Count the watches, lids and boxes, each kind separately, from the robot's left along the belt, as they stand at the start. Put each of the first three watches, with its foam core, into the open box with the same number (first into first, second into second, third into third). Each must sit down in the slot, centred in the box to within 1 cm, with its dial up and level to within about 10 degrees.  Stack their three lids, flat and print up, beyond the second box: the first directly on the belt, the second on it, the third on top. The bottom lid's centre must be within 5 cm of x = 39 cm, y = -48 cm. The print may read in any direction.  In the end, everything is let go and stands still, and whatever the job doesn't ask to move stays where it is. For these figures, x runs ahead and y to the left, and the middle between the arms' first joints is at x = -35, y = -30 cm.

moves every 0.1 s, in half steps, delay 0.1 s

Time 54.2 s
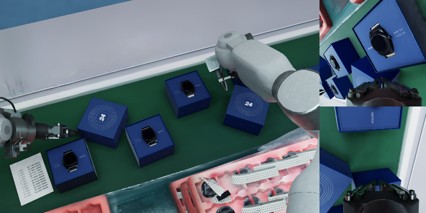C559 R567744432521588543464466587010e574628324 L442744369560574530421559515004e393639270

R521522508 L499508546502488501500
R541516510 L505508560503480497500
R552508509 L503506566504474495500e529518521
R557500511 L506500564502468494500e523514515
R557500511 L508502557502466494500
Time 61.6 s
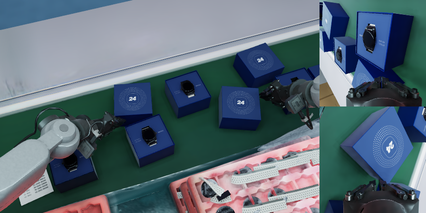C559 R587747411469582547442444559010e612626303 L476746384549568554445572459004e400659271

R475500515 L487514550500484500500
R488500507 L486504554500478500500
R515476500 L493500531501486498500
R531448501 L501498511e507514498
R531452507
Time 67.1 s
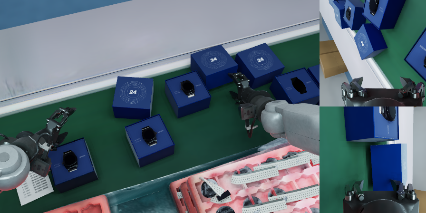C559 R564749427472555579482417553072e602637311 L439722370528562574463578449088e375654241

R483482535528498511513
R480474544531500509500
R479468542523500507500
R478468531513498504500
R487462521508498502500
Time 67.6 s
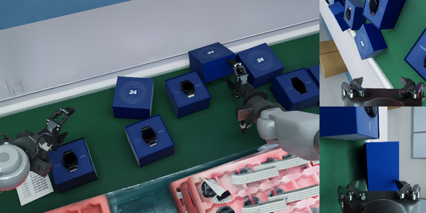C559 R560740437469532590490405530088e598644313 L439722370528562574463578449088e375654241

R492464512
R493476517489500497500
R495488524473502492500
R494492521471500491500
R493500515474500490500
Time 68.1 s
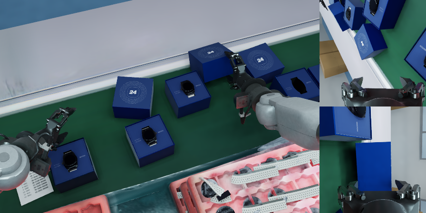C559 R559738440470544585486410542088e598639314 L439722370528562574463578449088e375654241

R496518507472500489500
R492522506472498489500
R494508507485498493479
R493496508499500498479
R498500501500500500485
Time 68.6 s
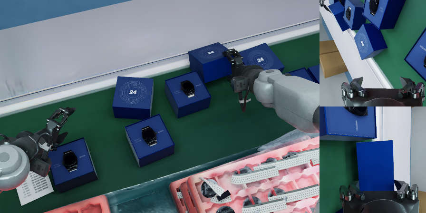C559 R559742441474562574480422559081e595634316 L439722370528562574463578449088e375654241

R498502501500500500488
R498500501500500500488
R498500501500500500488
R499464498510500503490
R500428492519500508490
R494400484524500511490
R492392479524500509490
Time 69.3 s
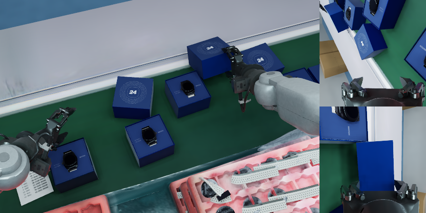C559 R557733440472555579482416552080e598632314 L439722370528562574463578449088e375654241

R464424473515498507490
R446456471507498506490
R432474469503496503490e511496491
R456482480
R456484480501498502490
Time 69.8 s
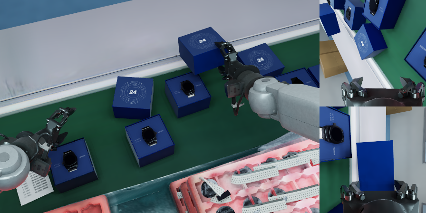C559 R547719434469546583484411543080e606627308 L439722370528562574463578449088e375654241

R449486474499498502490
R428478470501494502490
R449480483
R445488481
R440490478501496502490
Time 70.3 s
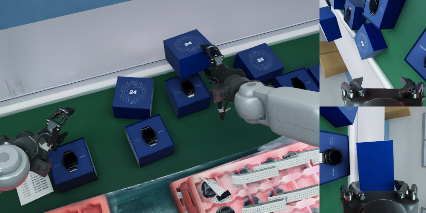C559 R535717428468546583483411542080e605626309 L439722370528562574463578449088e375654241

R418490467501492502490
R448494478
R446500478
R438502475499498502490
R419504465499494502490
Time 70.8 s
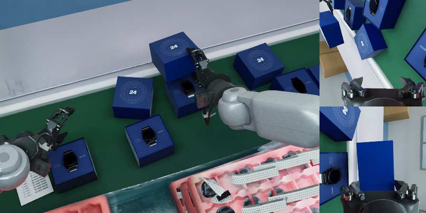C559 R521716423465545582483411542080e601626311 L439722370528562574463578449088e375654241

R444502477
R447506476500494500490
R441508474
R422510466501494502490
R443506475
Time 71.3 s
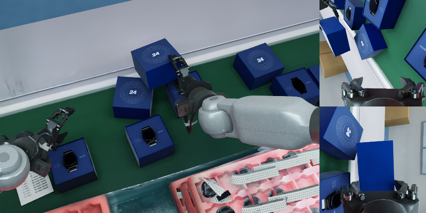C559 R506717417462544582482410540080e595627315 L439722370528562574463578449088e375654241

R449512476
R444510477500498500490
R431512471499494502490
R443510475
R471506485
